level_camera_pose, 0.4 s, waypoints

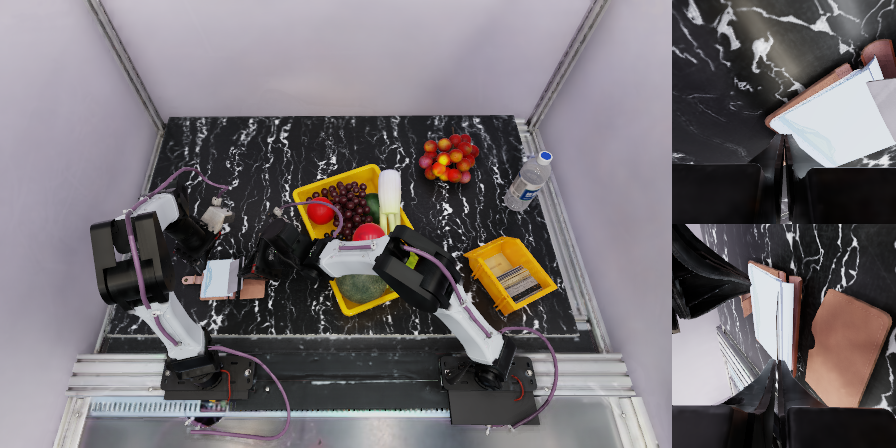R -234 918 402, -80 56 23, 58 82 3, 1. L -348 948 430, 18 98 1, 82 -15 -55, 0. Camera 963, -1 86 50, 100 1 0
R441730351420556523558582503001 L413737357518598501582485445000

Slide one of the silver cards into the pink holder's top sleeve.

R442727351421557523559581502000
